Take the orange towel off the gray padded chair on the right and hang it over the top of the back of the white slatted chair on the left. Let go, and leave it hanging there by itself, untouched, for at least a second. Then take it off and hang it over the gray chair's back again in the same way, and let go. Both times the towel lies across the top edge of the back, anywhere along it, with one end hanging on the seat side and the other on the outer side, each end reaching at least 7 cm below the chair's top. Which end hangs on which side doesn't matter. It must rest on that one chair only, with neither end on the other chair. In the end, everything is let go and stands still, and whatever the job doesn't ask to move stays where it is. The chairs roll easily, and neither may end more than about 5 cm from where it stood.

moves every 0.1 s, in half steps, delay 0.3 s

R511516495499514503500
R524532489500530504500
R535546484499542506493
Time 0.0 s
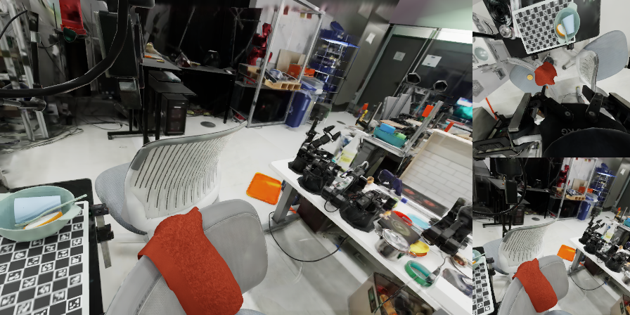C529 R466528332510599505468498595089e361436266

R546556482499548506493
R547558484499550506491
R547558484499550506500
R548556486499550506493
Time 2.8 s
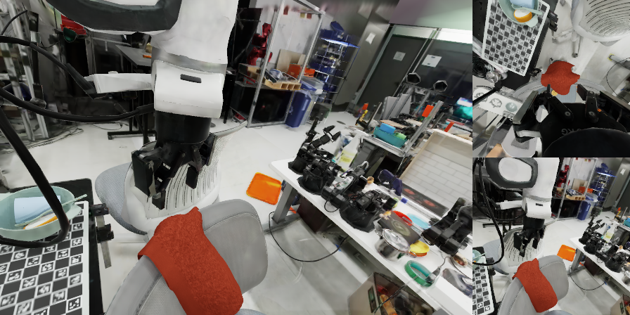C529 R486562323500600501554499584069e393435281

hold
hold
hold
hold
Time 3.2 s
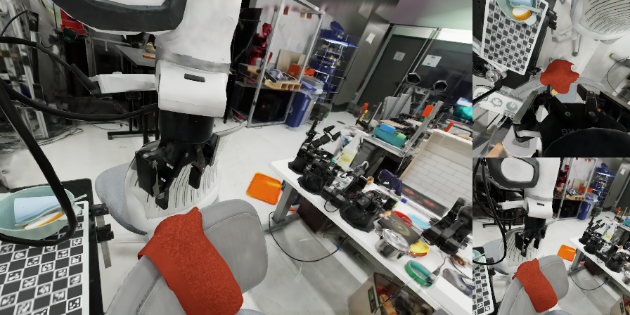C529 R487562324500600500555500584069e394435281

R499522498500498500500
R501542497500496500500
R501556497
R501558497500494500500
R498554497
R498544497
R498534497
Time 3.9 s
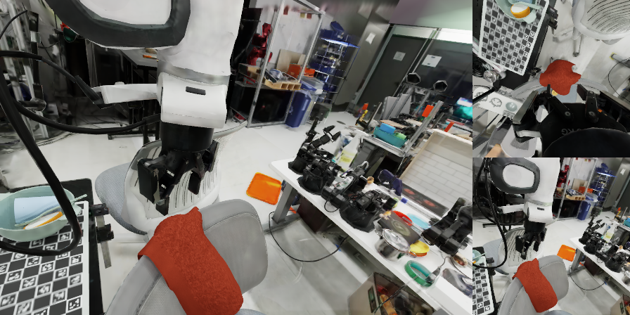C529 R487567323499600499554501584069e398436282

R498528497
R498524497
R497520495
R495518496
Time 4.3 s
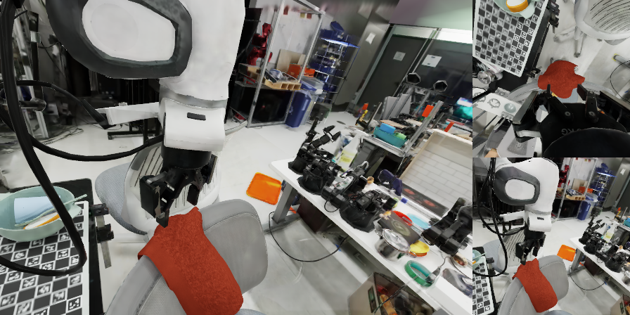C529 R487573324499600499553502585069e402437284

R494518494
R494514494502498496460
R494512494502498496460
R496510493502498496460
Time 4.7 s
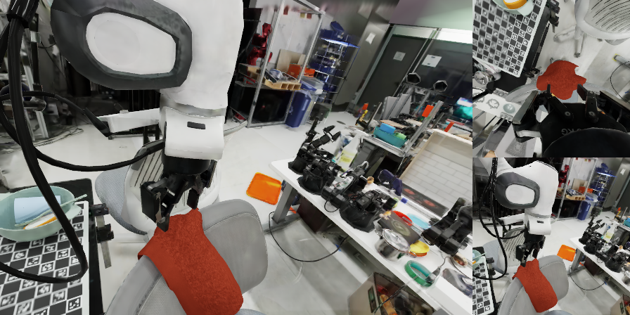C529 R487575324499600499553502585069e404438284

R496506493501498497460
R490508492500498500460
R490508492500498500463
R488510493500498500472
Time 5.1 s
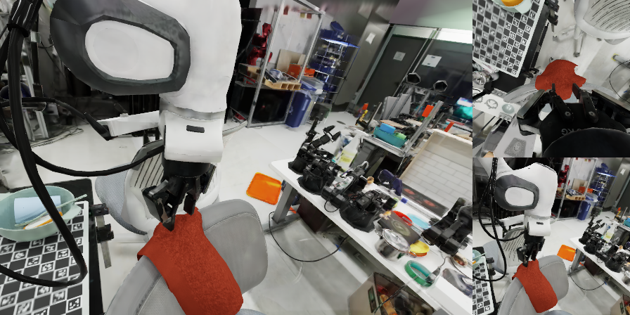C529 R488576324500600500553500585038e404438284

R487510494500498500479
R488510496500498500479
R488510496500498500479
R488510496
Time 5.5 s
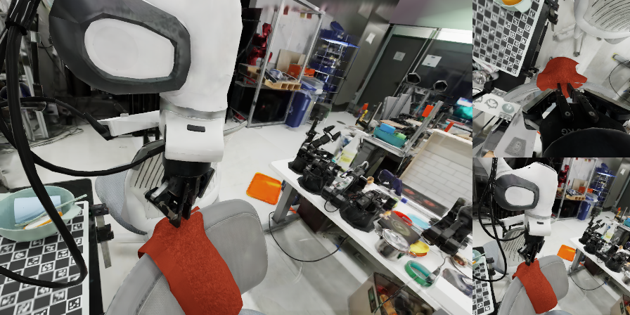C529 R488575324500600500553500585021e404438284

R488510496
R488510496
R488510496
R488510496
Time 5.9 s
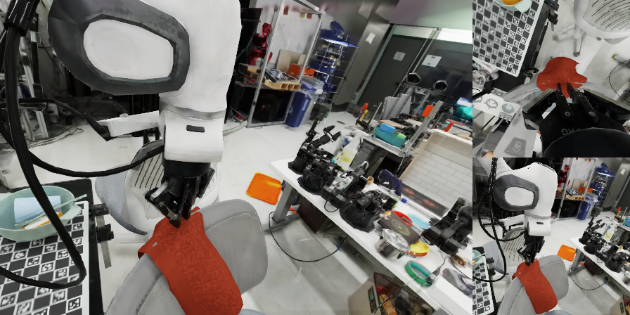C529 R488575324500600500553500585021e402438284

R488464496
R486418497
R484372498
R487334501
R492360505
R492358517
R492360524507500503490
R501350542508502505490
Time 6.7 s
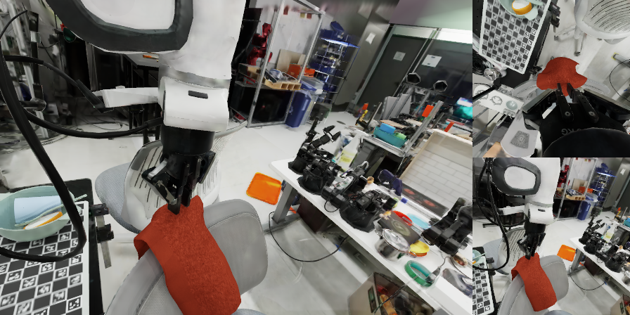C529 R488560322501600498553502585021e395436282

R510338556508502505490
R520340571509504506490
R525346584509506506490
R530354595510508508490
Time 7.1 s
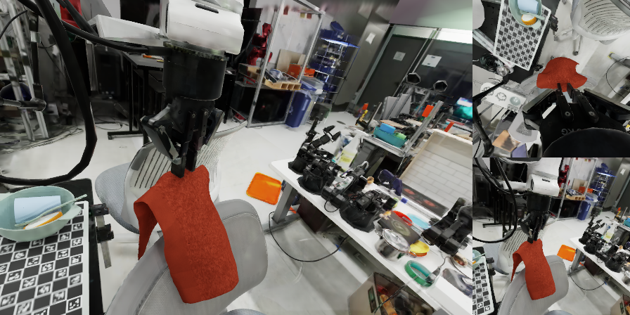C529 R488542325501600498553502585021e387434279

R536360600508510509490
R540366605509510511490
R545370607509510511490
R544380600509510511490
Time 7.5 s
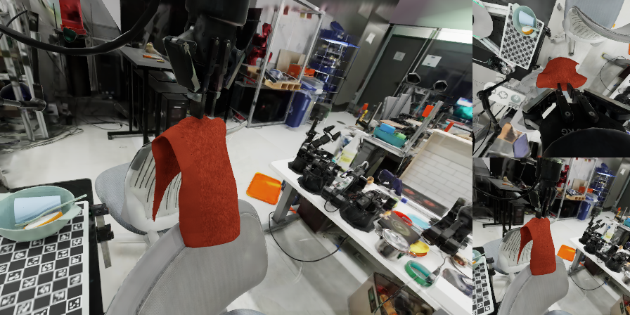C529 R491521334500600499555500583021e387434280

R541390593508508512490
R531412578508506512490
R525430565507506510490
R516454547507504507490
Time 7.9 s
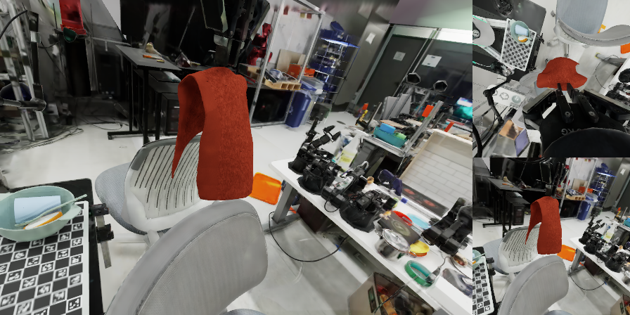C529 R497504346498600501559500581021e395436284

R508468535506502506490
R500478526506502506490
R495480522504502507490
R493480519506500506490
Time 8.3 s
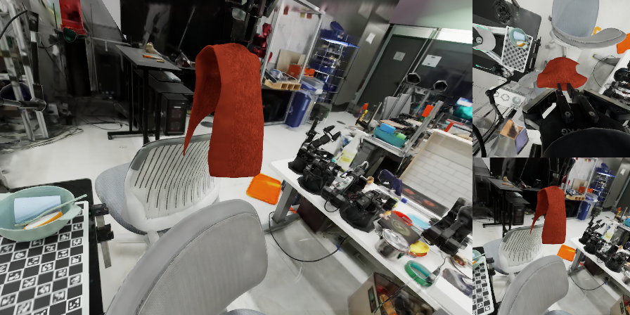C529 R501498351497600502560500580021e401438287

R493480519505500504490
R495482518
R496488512
R499496506
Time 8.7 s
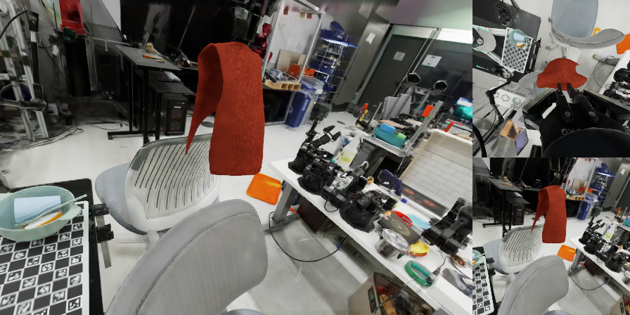C529 R500497352495600503560500580021e403438287

hold
hold
hold
hold
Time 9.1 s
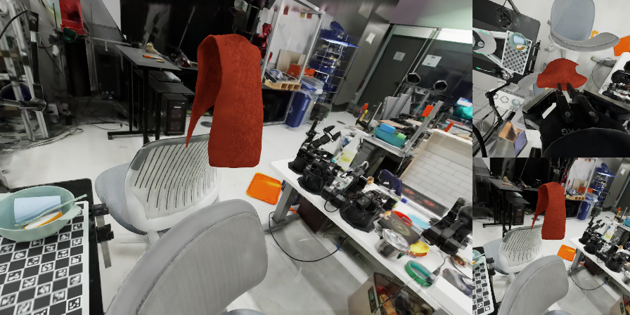C529 R500495354495600504560500580021e403438288

hold
hold
hold
hold
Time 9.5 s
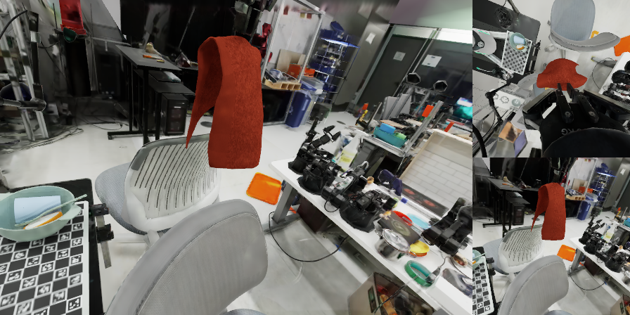C529 R500495354494600504560500580021e404438288

hold
R492496529500504500490
R486494559500506500490
R484494582500510500490
R484496596500510500490
R487498601498510501490
R491498596498510501490
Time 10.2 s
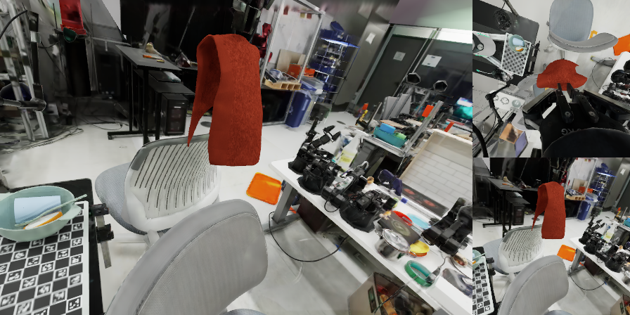C529 R498494359495600505562499578021e404439289

R495498596498512501490
R499498594497512499490
R499496591494512499490
R500514588494512499490
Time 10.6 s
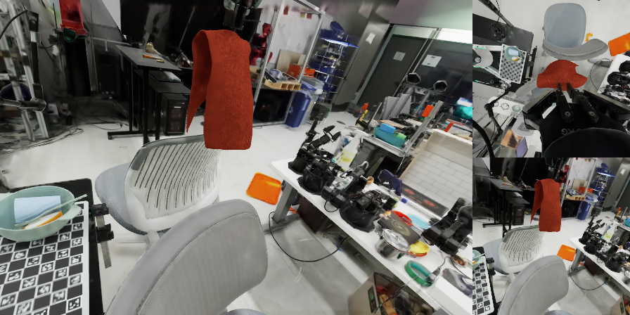C529 R494494375494600507566499575021e408441294

R502530587497510499490
R506540575497510499490
R511562550500506500490
R518578529
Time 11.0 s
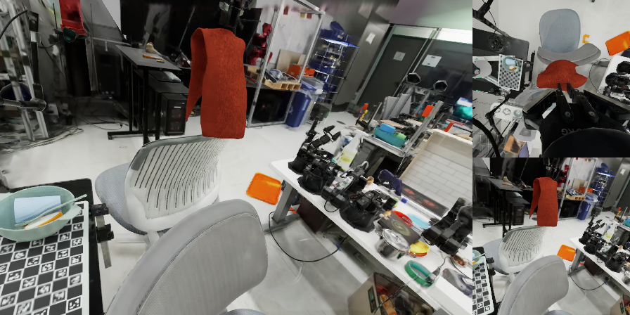C529 R491495389493600507570500571021e412445300

R519588514503504498490
R512598504506502501490
R506602498508502505490
R501602494509502506490
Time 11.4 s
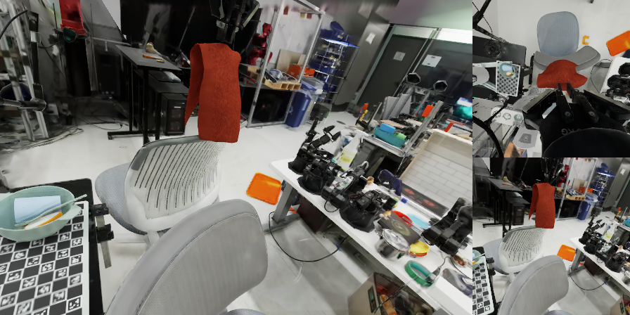C529 R491504396492599507572501569021e415448304

R498602494512500507490
R497602495513498508490
R495602496514496507490
R497602495513496506490
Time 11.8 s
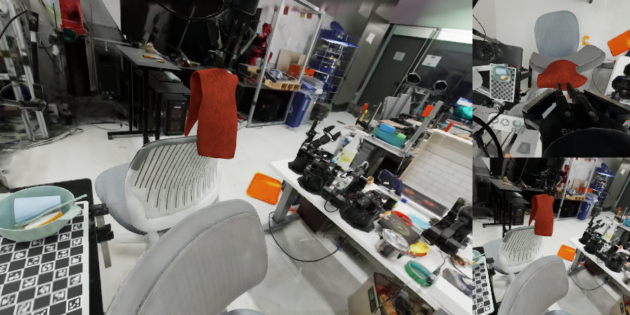C529 R492519396488599510574502567021e417449304

R497602495512496504490
R494600494510496505490
R495592496509494503490
R497582495508494502490
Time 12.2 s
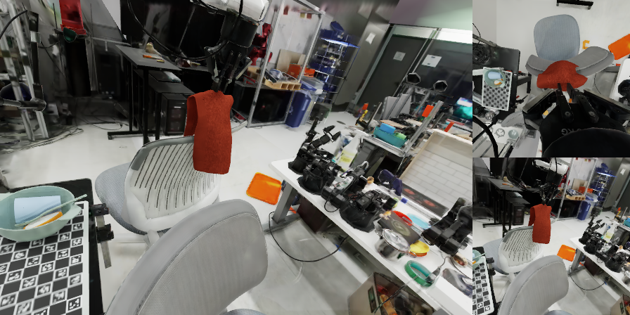C529 R492534396484597515574502567021e419450303

R498568497507496500490
R498554497507496500490
R498544497506496498490
R498534497506496498490
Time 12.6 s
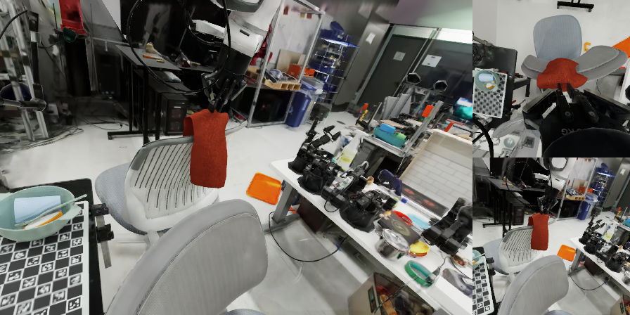C529 R492546396481597517574502567021e421451304

R498528497506496498490
R498526497506496498490
R498524497504496500490
R498526497503496498490
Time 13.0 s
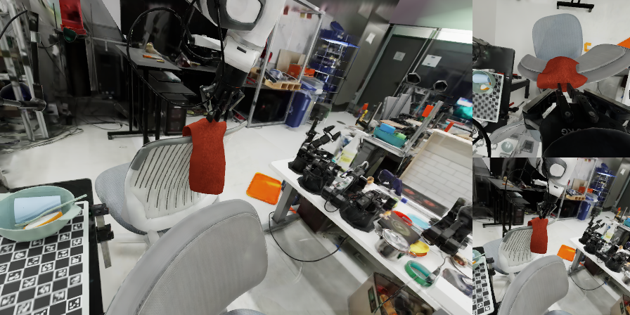C529 R492552396480596518574502567021e422452304

R498522497503494498490
R498520497503494498490
R498516497505494497490
R498512497505496497540
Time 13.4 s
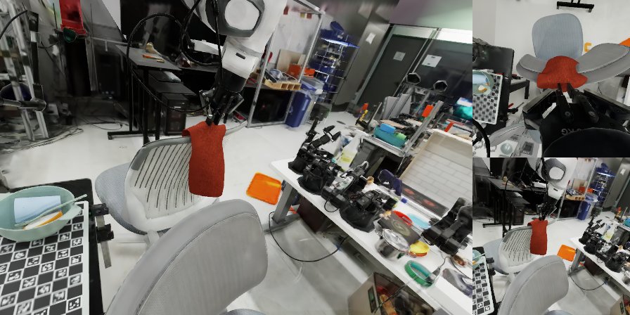C529 R492554396480596519574502567021e423453305

R498510497505496497540
R498508497503496498540
R498508497503496498539
R497508495503496498530
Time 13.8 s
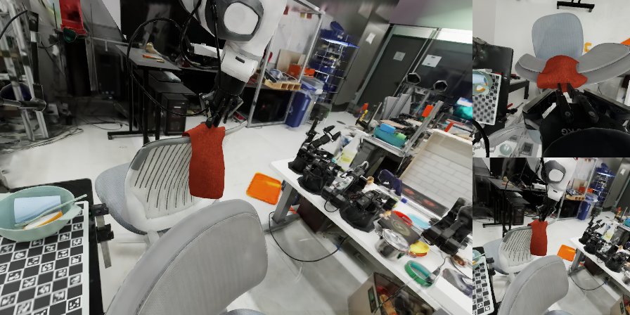C529 R492555396480596519574502567029e423453305

R495506496503496498521
R495502496502498499512
R496498498
R496494498
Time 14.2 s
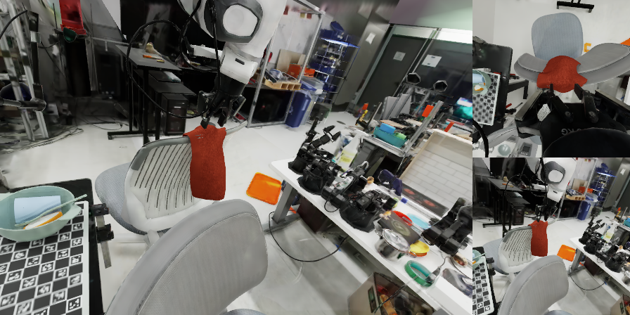C529 R492557396481596520573501568066e423453305

R496494498
R498494497
R498496497
hold
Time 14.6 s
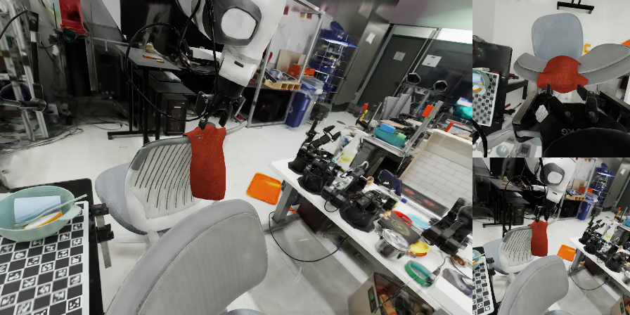C529 R492557396481596520573500569069e423453304

hold
hold
hold
hold
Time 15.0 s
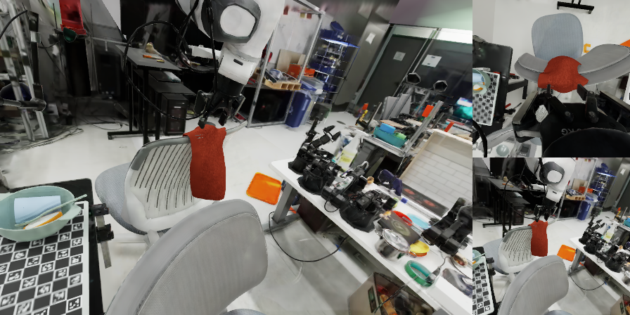C529 R491556396481596520573500569069e422452304

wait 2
R506470498
R508440495
R510420493
R506410491
R505426492
R502444496
R502470499
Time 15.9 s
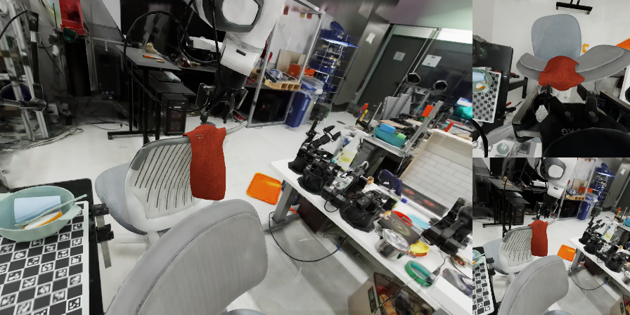C529 R493548395483596521573499569069e421451302

R501486502
R501496502
hold
R504498502
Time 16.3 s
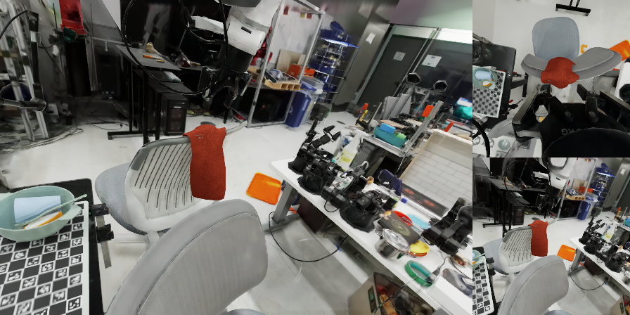C529 R493542394483596521572498569069e419449301

R505500504
R506502506
R505504504
R502504503
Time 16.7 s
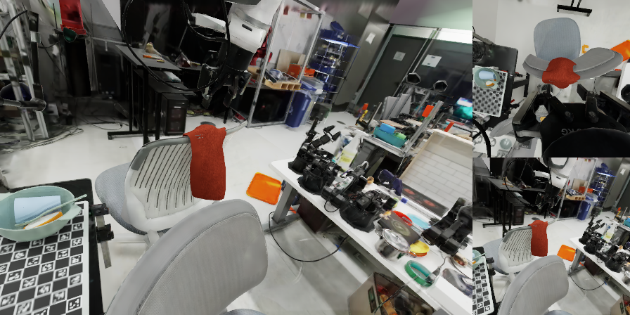C529 R492541394481596520573500569069e419449301

hold
hold
hold
hold
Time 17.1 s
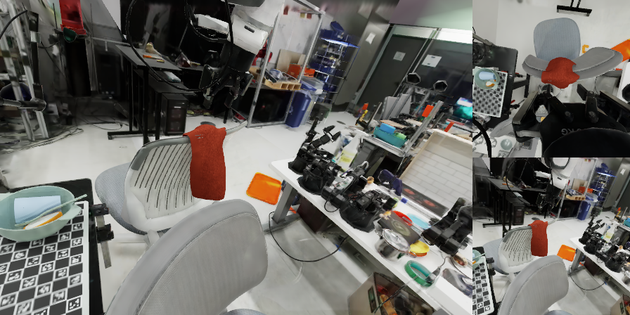C529 R493541394481596520573501568069e420450302

hold
hold
hold
hold
R497524502500504500500
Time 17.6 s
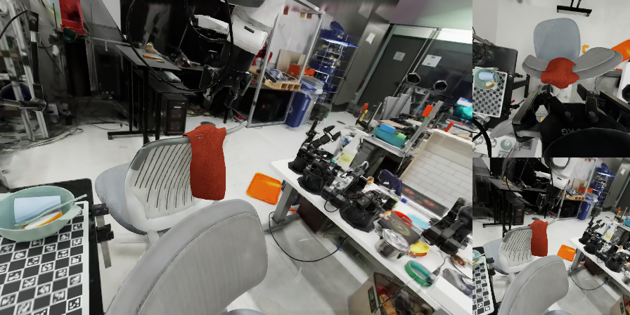C529 R493541395481596520573500568069e420450302

R493544507500506500500
R490560511500508500500
R492566513502508499500
R495554510503508498500
R497546507502506496500
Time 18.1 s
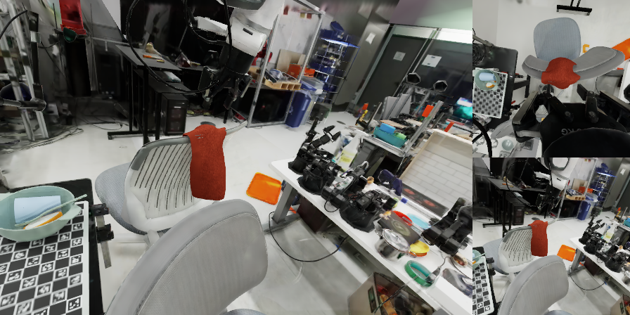C529 R492544395480596519574502567069e421450302

R498536504
R498532504
R498530504
R499530503
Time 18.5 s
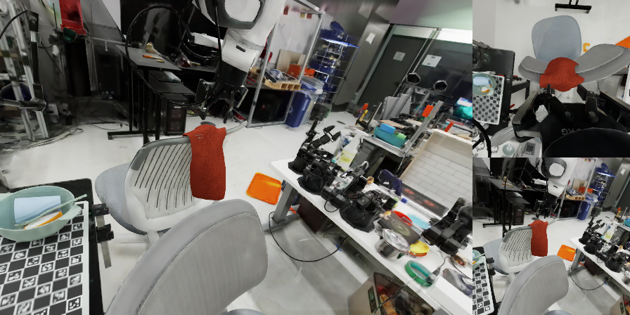C529 R491551396480596520576502565069e422452304

R499526503
R499524503
R499524503
R499520503503500498460
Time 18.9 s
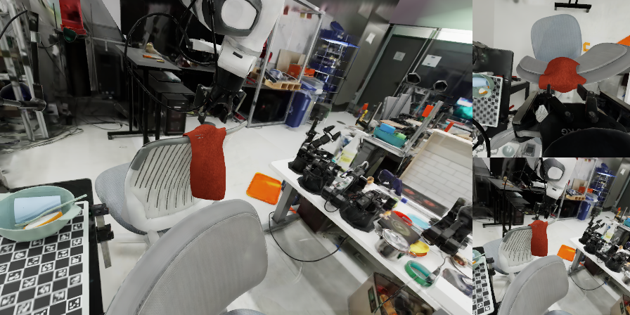C529 R491554396481596520576502565069e422452304

R501518502503500498460
R501516502502500496460
R501512502502500496460
R501512502502500496460
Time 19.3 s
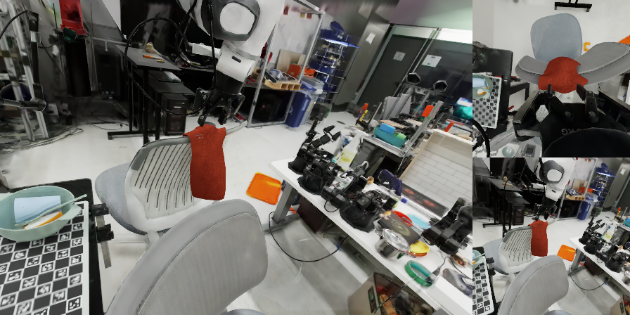C529 R491556397480596520576502565057e422453304

R501510502502500496463
R500510500502500496473
R497508499502498499479
R496508498502498499479
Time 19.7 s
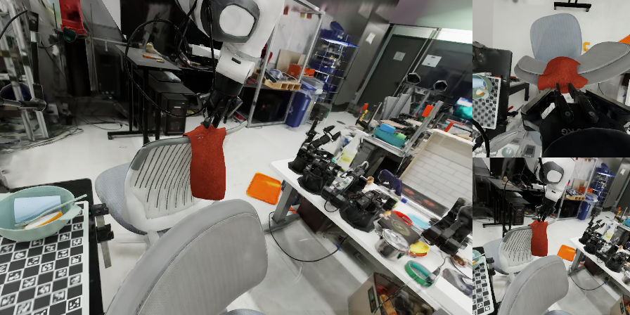C529 R491556397481596520577501564022e422453305

R496508498500498500479
R496506498
R496506498
R496506498
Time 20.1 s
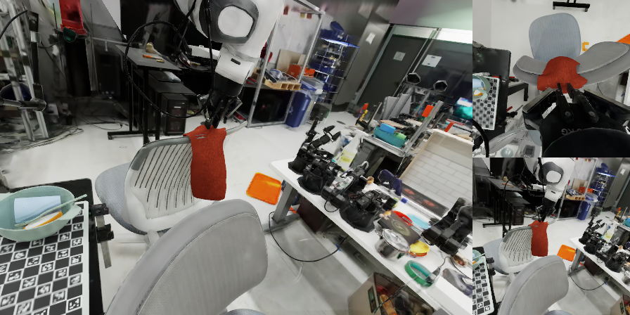C529 R491556397482596521577500564021e422452304

R496506498
R496506498
R496506498
R496464498499498498490
R496420500495498496490
R493378497494498494490
R491342494490498492490
R491324482487496492490
R489322472485494491490
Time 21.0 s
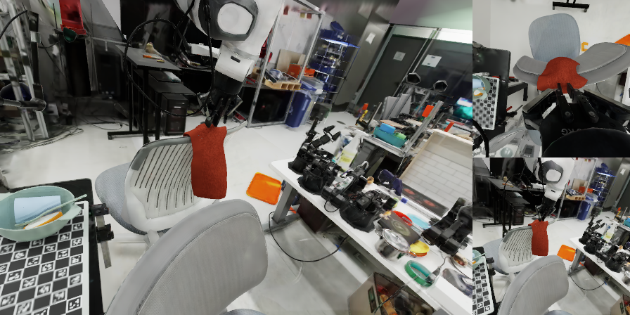C529 R491552398483596521576499565021e420451304

R488332455482492490490
R487342447482490490490
R486350438481488489490
R483352433482488488490
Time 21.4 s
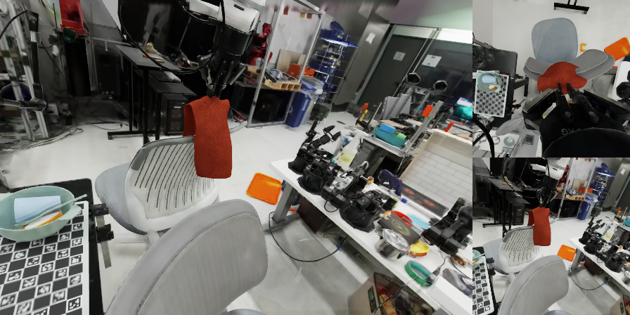C529 R488529397486598518573498568021e414446301

R482364435484486489490
R484374439485486488490
R490400447487488492490
R495422456488490493490
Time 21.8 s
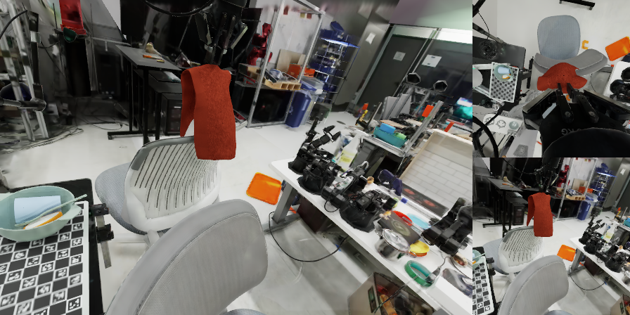C529 R485509390491599511569498572021e408442297

R500450467490492495490
R505468475491494497490
R509478480492496498490
R509480480492498498490
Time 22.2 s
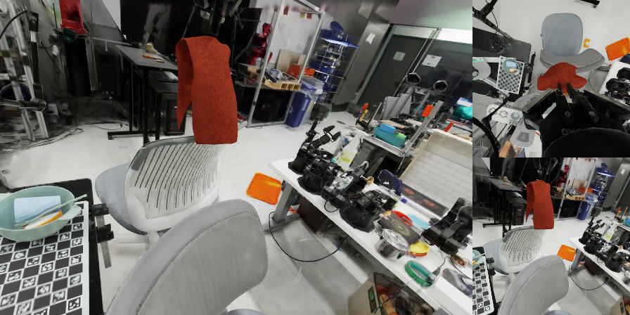C529 R483498385494599508566498575021e404440295

R510480482492498498490
R508480483492498498490
R507482488
R507488496
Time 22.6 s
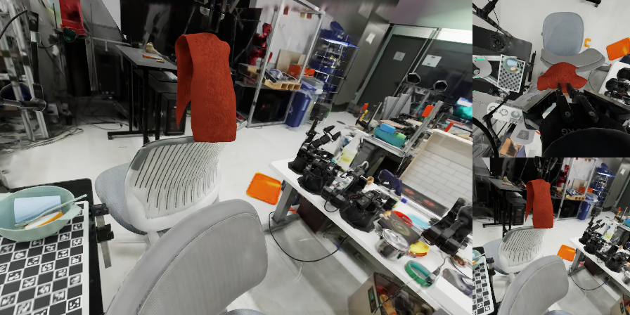C529 R483497384494600507566499575021e403440295

R506496501
R504502502
R502504503
hold
